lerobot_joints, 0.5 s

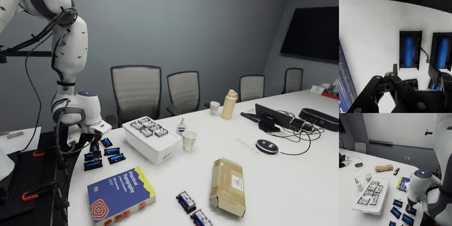R joints 19 40 4 -151 18 193 6, 334 119 58, 0 0 -100, 7 100 0, 60. Camera 293 -611 664, 47 76 -45, 87 -49 8
{"j1.pos": 18.8, "j2.pos": 40.3, "j3.pos": 4.0, "j4.pos": -151.3, "j5.pos": 18.4, "j6.pos": 192.7, "j7.pos": 6.5, "grip.pos": 68}

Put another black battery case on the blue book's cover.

{"j1.pos": 18.0, "j2.pos": 46.1, "j3.pos": 4.3, "j4.pos": -147.7, "j5.pos": 17.8, "j6.pos": 194.8, "j7.pos": 6.0, "grip.pos": 68}
